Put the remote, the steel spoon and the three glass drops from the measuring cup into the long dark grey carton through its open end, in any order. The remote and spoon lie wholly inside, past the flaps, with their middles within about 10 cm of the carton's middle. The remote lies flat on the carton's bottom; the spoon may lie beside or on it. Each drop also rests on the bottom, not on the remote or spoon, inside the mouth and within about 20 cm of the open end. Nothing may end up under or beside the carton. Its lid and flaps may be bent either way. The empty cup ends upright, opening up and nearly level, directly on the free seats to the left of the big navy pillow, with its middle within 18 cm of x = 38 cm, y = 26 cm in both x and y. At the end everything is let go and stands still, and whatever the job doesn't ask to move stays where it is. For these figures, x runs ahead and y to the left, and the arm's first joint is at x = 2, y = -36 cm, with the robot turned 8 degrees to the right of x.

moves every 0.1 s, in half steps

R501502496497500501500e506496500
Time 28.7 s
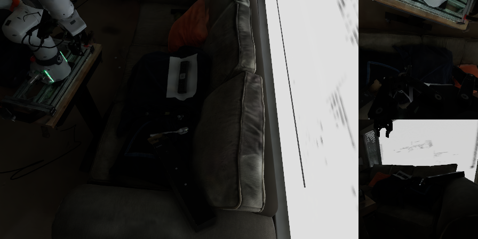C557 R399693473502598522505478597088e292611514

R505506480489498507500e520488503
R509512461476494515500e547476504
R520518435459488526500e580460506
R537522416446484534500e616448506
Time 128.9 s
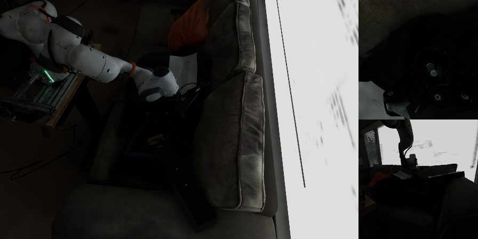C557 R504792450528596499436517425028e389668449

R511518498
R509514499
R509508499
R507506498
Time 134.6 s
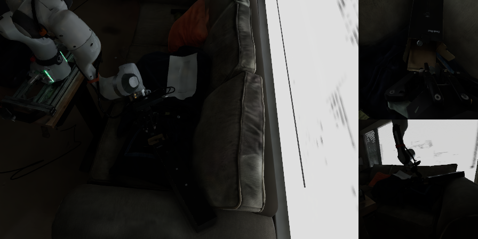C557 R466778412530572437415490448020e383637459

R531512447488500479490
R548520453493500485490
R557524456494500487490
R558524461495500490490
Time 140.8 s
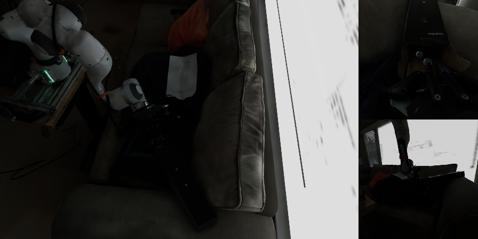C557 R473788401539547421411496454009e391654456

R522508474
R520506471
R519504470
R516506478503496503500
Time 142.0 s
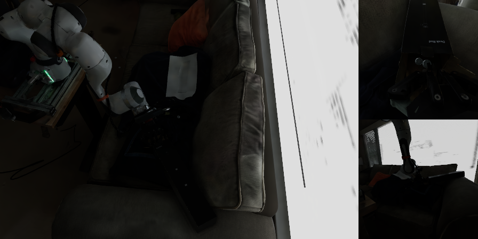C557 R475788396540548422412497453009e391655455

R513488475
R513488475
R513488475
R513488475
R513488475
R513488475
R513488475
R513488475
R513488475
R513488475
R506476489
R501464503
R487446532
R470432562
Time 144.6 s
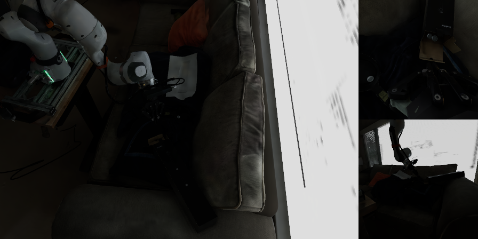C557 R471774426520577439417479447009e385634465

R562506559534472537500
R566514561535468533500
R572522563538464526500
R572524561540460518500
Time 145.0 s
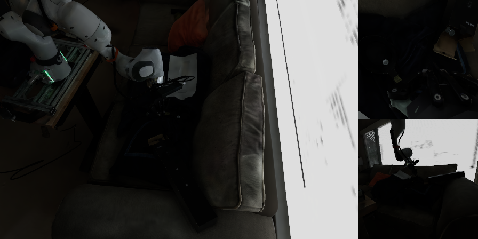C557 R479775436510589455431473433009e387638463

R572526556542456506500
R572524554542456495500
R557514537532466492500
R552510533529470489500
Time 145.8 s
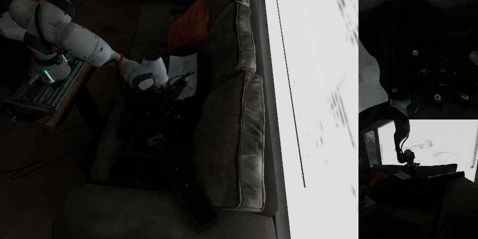C557 R488782447520597483454494411009e385648453

R542492519517482489500
R540490520517482489500
R540488518517482489500
R539488516517484489500
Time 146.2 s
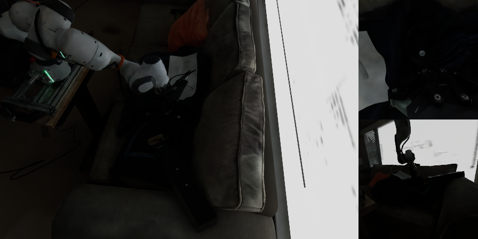C557 R490784450522597489460499408009e384651450

R539488516517484489500
R536486512515486488500
R533484507512488489500
R528482503510492491500
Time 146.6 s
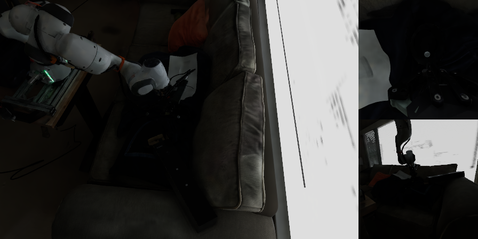C557 R492785451524597494464504407009e383654448

R527480501507494492500
R525478500507494492500
R525476500507496492500
R520480498504496493500
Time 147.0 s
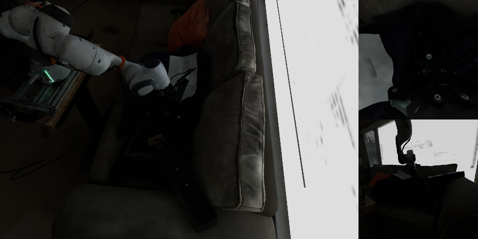C557 R494783452527596497465507406009e383655447

R511490498
R504498499
hold
hold
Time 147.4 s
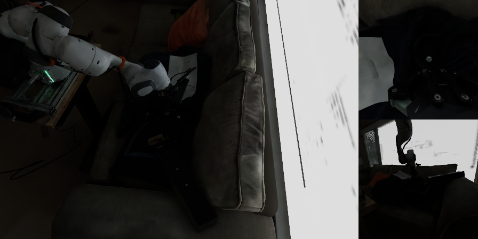C557 R495782451528596498467508406009e382655447

hold
hold
hold
hold
R511514493499494504512
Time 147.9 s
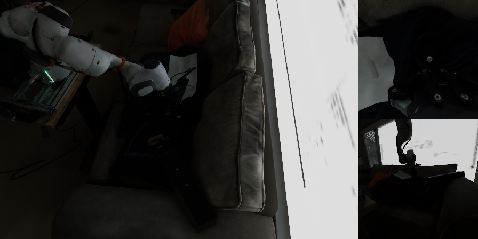C557 R495782451528596498467508406010e382656447

R521530488498488506512
R518530489498490506510
R522540491497492508500
R520542492497492508500
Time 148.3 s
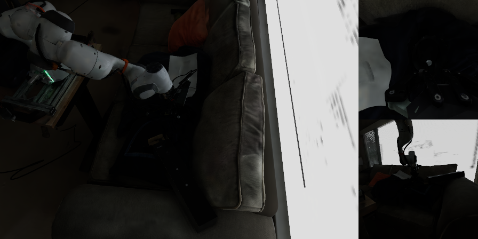C557 R498786450527596500472508404021e384660446

R519536494497492508500
R516534497498496506500
R511530498498498506500
R507528498
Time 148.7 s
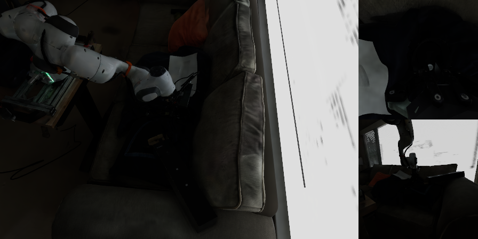C557 R500790450526597501474508404021e386665446

R503520497
R503520497
R502520494496500505500e504522499
R502522494496500505500e504524499
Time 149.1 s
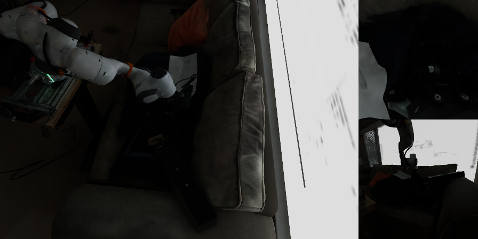C557 R500792450526597501474508404021e386668446

R501522496494500504500
R501518496
R500512494
R500508494
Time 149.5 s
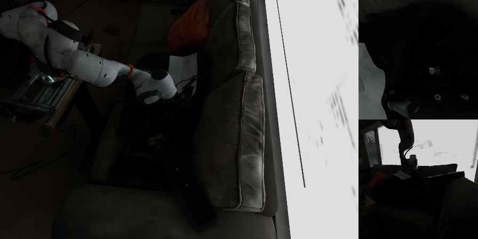C557 R501794450526597501474508404021e386670446

R499506496
R498506495495500502500
R498504495495500502500
R498504495
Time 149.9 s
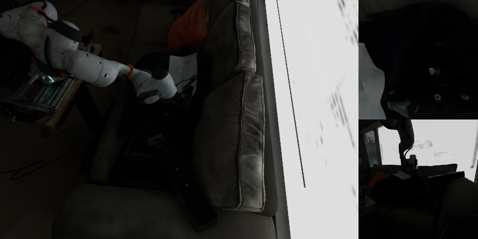C557 R501794450525597500475507403021e387670446

R497504497
R497504497
R497504497
R497504497
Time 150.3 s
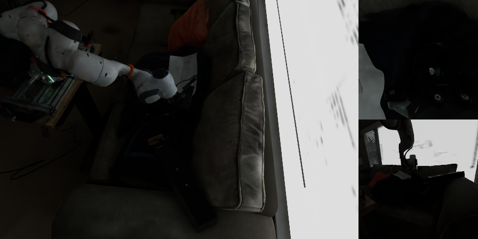C557 R501794449525597499474506404021e387670446

R497504497
R496504499
R496504499
R496504499
R496504499
R496502499
R496502499499500502480
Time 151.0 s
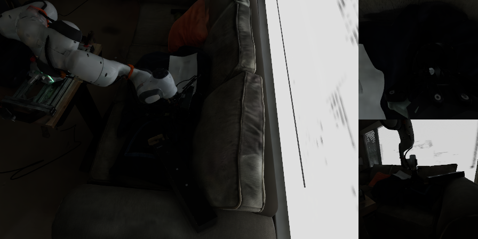C557 R501795449525597499474506404020e387670446

R496502499499500502480
R498500499499500502483
R498500499500498500486
R498500499500498500486
R498500499500498500486
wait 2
R498480499
R496460499
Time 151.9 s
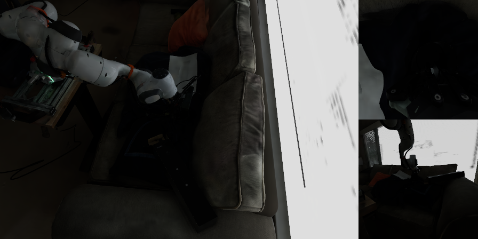C557 R501795449524597499474506404014e387670446

R494430498498502499490
R492402499497504497490
R482376498492514497490
R468364493486522497490
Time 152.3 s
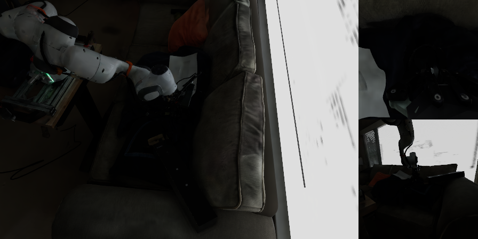C557 R501786446526597496470504405014e385664446

R452384479480532502490
R441408469475540506490e476384532
R432434458471544509490
R434452452471544509490
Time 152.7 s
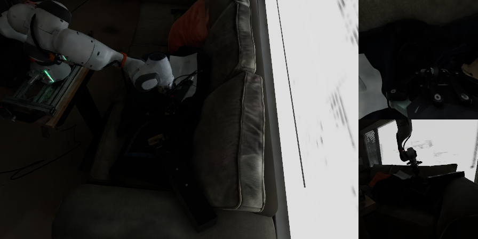C557 R494776440519596480453492412014e383651449

R437462449470544507490
R442462448469546504490
R440464446468544495490
R438464445466542488490
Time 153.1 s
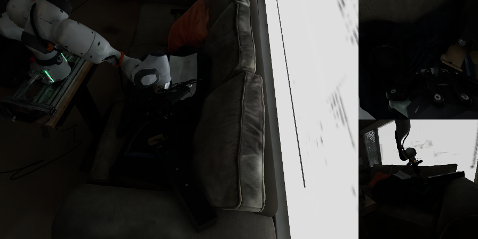C557 R485774430510592463434478428014e383645453

R437470444468534476490
R436476446469528466490
R439480456473520457490
R442486465476514452490
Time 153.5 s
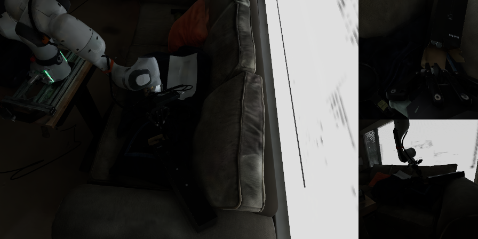C557 R477774419514583447422476442014e382641455

R445488470479512450490
R448492474481510449490
R471506469487506458490
R488518460492506468490
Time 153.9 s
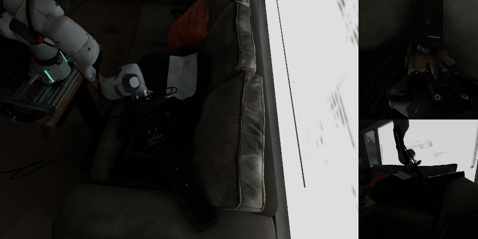C557 R469776410529570435415487448014e380639455

R503520465497504478490
R521530469501502485490
R532534475503500491490
R537534479503500492490
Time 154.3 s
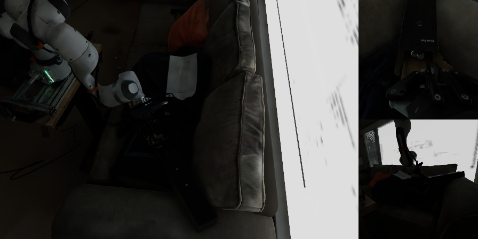C557 R468780402533565432414492450014e380644451

R535530484504500493490
R533526490504498493490
R529520495506498496490
R527516496506498496490
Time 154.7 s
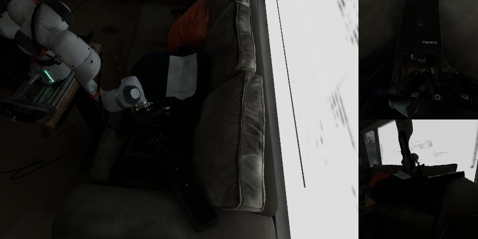C557 R470784398533565431413492451014e381648449

R526512498506498496490
R526512498505496498490
R527510496505496498490
R525508496505496498490
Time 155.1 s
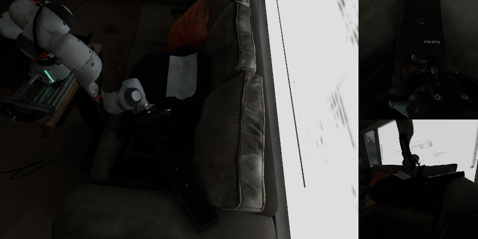C557 R472786397533565431413493452014e382651449

R522506499505496498490
R518502502505496498490
R518500504505496498490
R515500505504494499490
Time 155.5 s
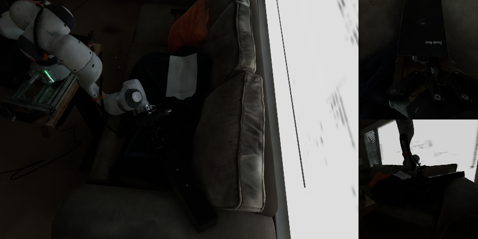C557 R472786396533565431413494452014e382652448

R515500505504494499490
R513500506504496499490
R508502509
R503502510
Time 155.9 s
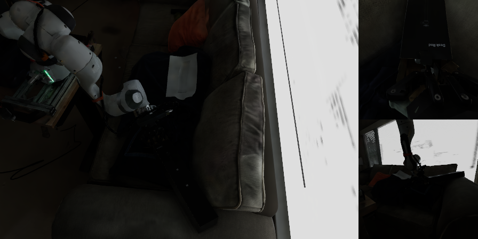C557 R474786396534566433413495450014e382653448

R501502509
R500500506
R501500504
R501500504
R501500504
hold
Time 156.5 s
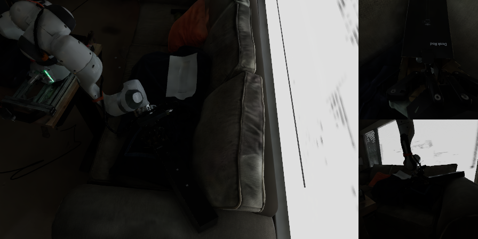C557 R474786397535566433414495450014e382653448

hold
hold
hold
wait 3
R496500501500500500514
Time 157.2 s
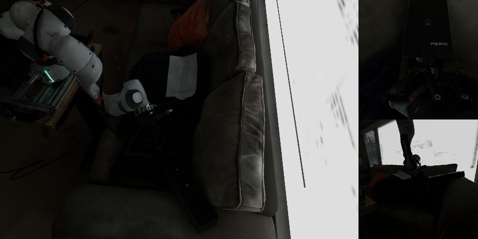C557 R475786397535566434414495450014e382653448

R496498501500500500510
R497498501500500500510
hold
R497490508496496499500
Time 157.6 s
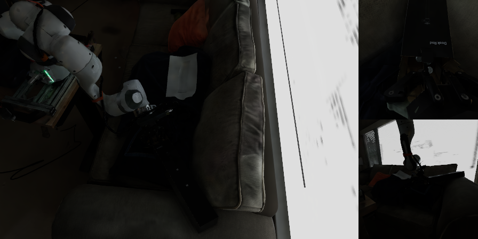C557 R474787397535566434414495450024e382653448

R497484516494492498500
R494488519487496494500
R490490518482500490500
R490494518479504487500
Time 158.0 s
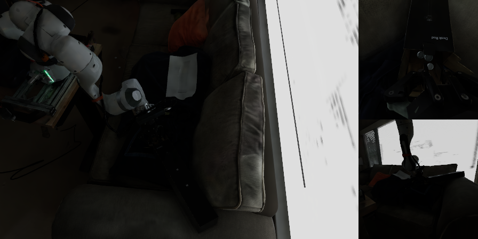C557 R473787399537563431415493448024e382653448

R494492513485504488500
R498494512486504487500
R501496511484504486500
R501500511482504485500
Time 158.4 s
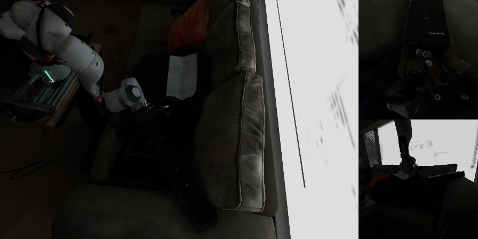C557 R472787401538556426414493450024e383653449

R500504513482502485500
R503504510487502487500
R504502506493500489500
R503502503496500492500
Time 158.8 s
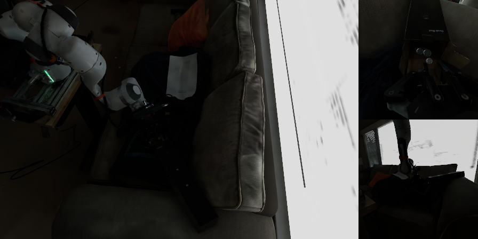C557 R471788402539551423413494451024e385654450

R504500501498500495500
hold
hold
hold
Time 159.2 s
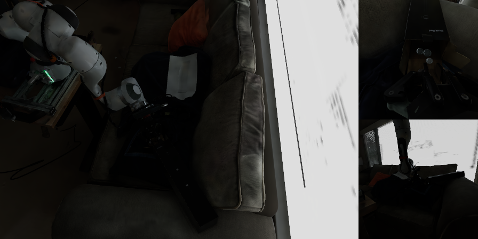C557 R472788402540550423413494451024e385654450

hold
hold
hold
hold
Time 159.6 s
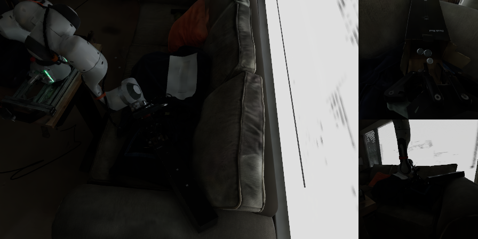C557 R472788403540549423413495451024e386654451

hold
hold
R504502493500500500484
R508506488500500500484
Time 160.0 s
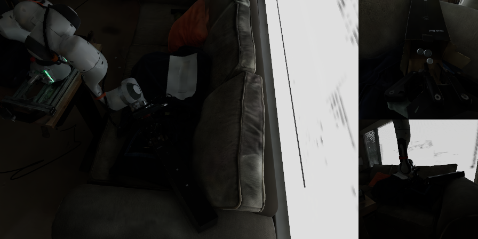C557 R472788402540549422413495451017e386654451

R512504483500500500487
R513506479
R514504477
R515504475
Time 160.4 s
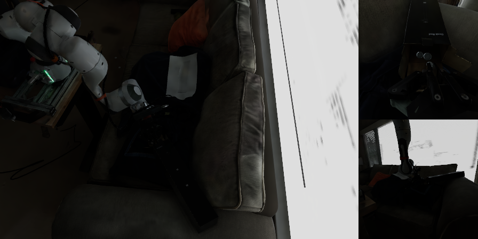C557 R473787400540547422413495452009e386655450

R515502475
R514502473
R511504480
R508504482e502506501
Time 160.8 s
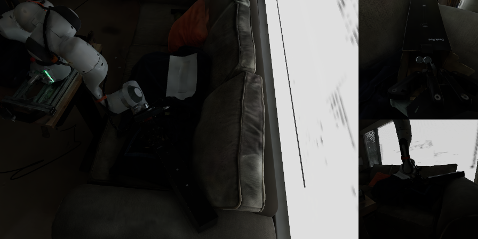C557 R474786397541547422412496452009e386656450

R508504482e502504501
R508504482
R507502479
R505500479
